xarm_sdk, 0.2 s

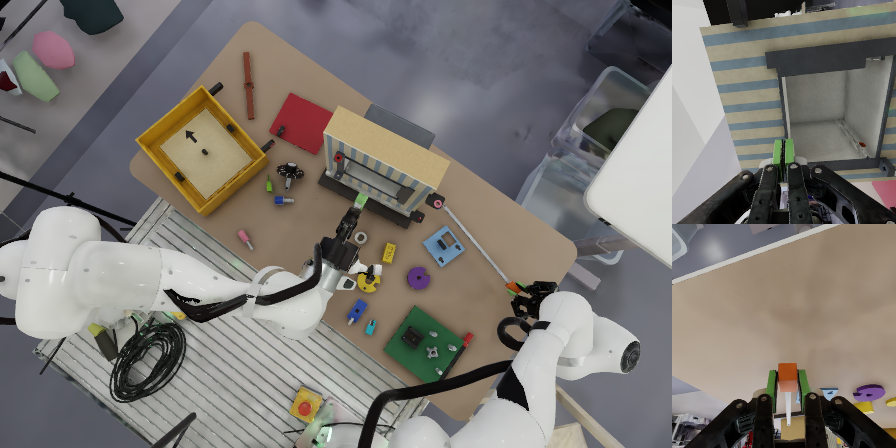R 634 -504 60, 13 46 -88, -96 27 0, 20. L 550 -39 262, 99 15 0, 0 0 -100, 0. Camera 361 -111 1267, 11 8 -99, 59 -81 0
right.set_servo_cartesian([633.8, -504.5, 59.8, -179.9, 28.4, -105.5])
right.set_gripper_position(211)
left.set_servo_cartesian([550.2, -39.0, 262.5, -89.8, 0.0, -81.5])
left.set_gripper_position(2)

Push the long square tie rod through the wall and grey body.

right.set_servo_cartesian([633.9, -503.2, 61.7, -179.9, 28.7, -105.5])
right.set_gripper_position(5)
left.set_servo_cartesian([550.1, -38.8, 262.4, -89.9, 0.0, -81.6])
left.set_gripper_position(0)
